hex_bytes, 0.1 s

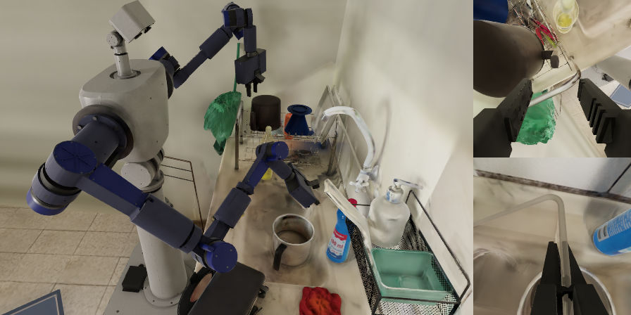R 278 725 788, 69 73 0, 7 -7 -100, 0. L 62 467 1155, 7 99 7, -61 10 -79, 36. Camera 857, 0 56 83, 100 0 0

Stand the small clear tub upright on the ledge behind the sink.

83C82782380B83C8F0FFF8008008008008008008DC
